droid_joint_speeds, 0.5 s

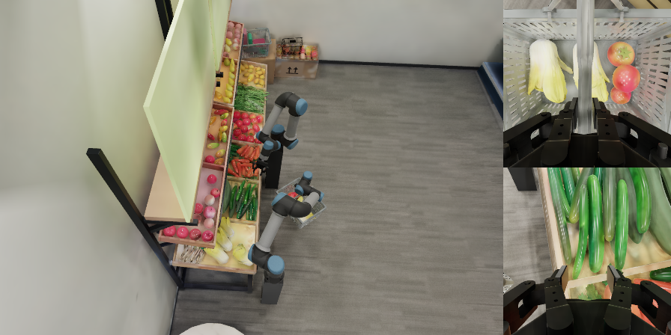R joints -131 -94 148 -172 -87 -32, 159 -199 415, 28 39 -88, 96 -20 21, 47. L joints 61 -41 78 -127 -90 203, -238 -105 276, 0 0 -100, 61 -79 0, 17. Camera 146 1296 2679, 2 -56 -83, -100 -5 1

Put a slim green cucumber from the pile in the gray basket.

[-0.12, 0.58, 0.00, -0.62, 0.08, -0.13, 0.45, 0.00, 0.00, 0.00, 0.00, 0.00, 0.00, 1.00]
